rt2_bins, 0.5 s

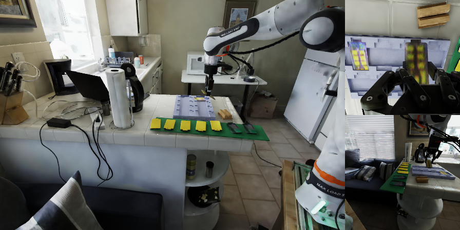R 592 -213 123, 0 6 -100, -53 85 5, 48. Camera 225 698 460, 50 -74 -45, -83 -56 1

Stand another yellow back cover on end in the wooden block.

0 94 124 139 175 73 126 233
